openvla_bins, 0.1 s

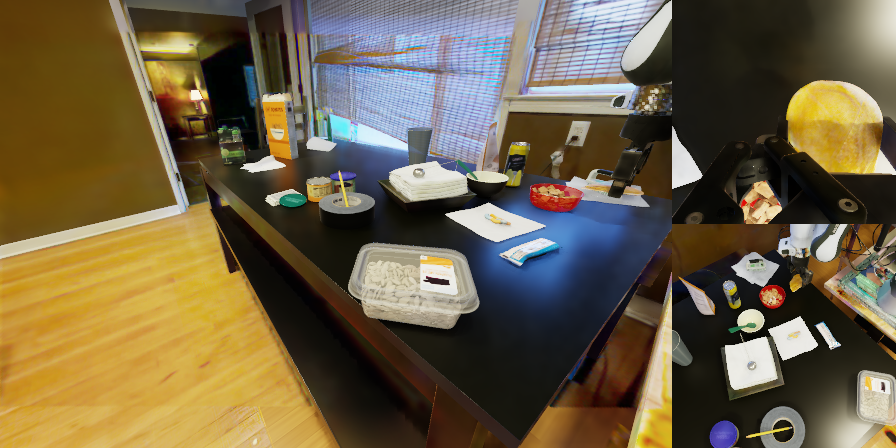R 650 -77 618, 3 90 44, -81 28 -52, 67. Camera 330, -5 -89 -45

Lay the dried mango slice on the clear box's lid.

122 129 125 128 127 128 79
